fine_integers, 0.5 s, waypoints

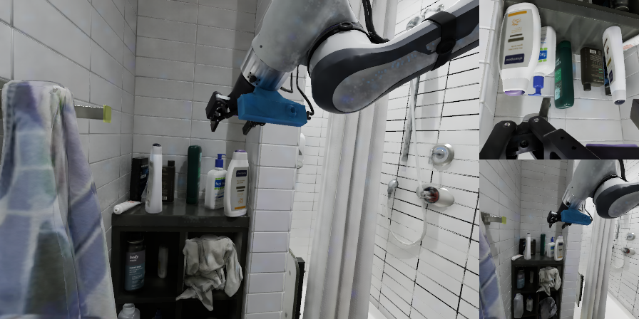R 497 274 287, 79 -4 -61, 6 100 1, 82. Camera -21 526 269, 87 -48 -9, -48 -87 8
49695,27450,28655,736,22287,-170,8175

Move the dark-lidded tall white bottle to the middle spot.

64494,31902,27500,-6397,22761,2661,8156
